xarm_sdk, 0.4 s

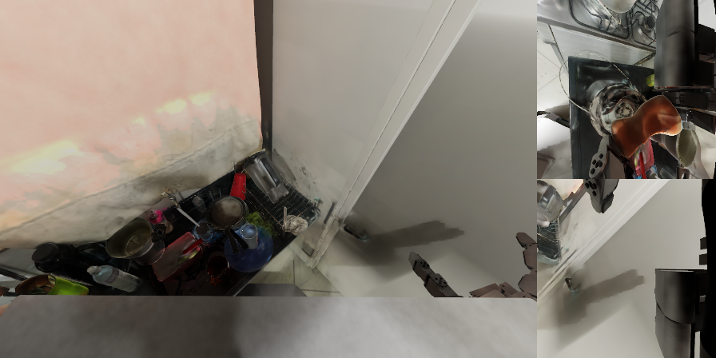R 184 -449 449, 93 0 -37, 0 100 2, 162, tips -100 4 163, -213 -171 119, -193 -198 119, -52 -80 42, -34 -101 42. L -6 533 262, 12 6 -99, 20 98 9, 85, tips -105 25 157, -158 140 131, -124 150 141, -46 83 41, -29 103 40. Base. Camera 36 1 936, 66 1 -76, 1 -100 -1
right.set_servo_cartesian([183.7, -448.9, 448.5, 177.5, 68.3, 177.5])
right.set_gripper_position(850)
right.move_thumb(-100.5, 4.0, 163.1)
right.move_index(-213.3, -171.1, 119.1)
right.move_middle(-193.3, -197.9, 118.7)
right.move_ring(-51.6, -80.2, 41.7)
right.move_little(-34.5, -100.9, 41.9)
left.set_servo_cartesian([-6.3, 532.9, 262.5, 175.1, 6.0, 168.1])
left.set_gripper_position(428)
left.move_thumb(-104.7, 24.9, 156.9)
left.move_index(-157.8, 139.9, 131.4)
left.move_middle(-124.2, 149.9, 141.1)
left.move_ring(-46.5, 83.4, 40.8)
left.move_little(-28.6, 103.4, 40.1)
base.move(0.0, 0.0, 0.0)

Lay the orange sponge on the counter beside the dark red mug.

right.set_servo_cartesian([183.8, -449.0, 448.6, 177.5, 68.3, 177.4])
right.move_thumb(-100.3, 3.6, 163.1)
right.move_index(-212.6, -170.6, 119.8)
right.move_middle(-193.1, -197.7, 119.0)
right.move_ring(-51.8, -80.3, 41.1)
right.move_little(-34.5, -100.9, 41.8)
left.set_servo_cartesian([4.7, 513.8, 259.5, 175.3, 4.6, 166.7])
left.set_gripper_position(374)
left.move_thumb(-105.0, 24.8, 156.9)
left.move_index(-158.5, 140.7, 132.0)
left.move_middle(-124.5, 150.2, 141.0)
left.move_ring(-46.7, 83.5, 40.3)
left.move_little(-28.6, 103.4, 40.2)
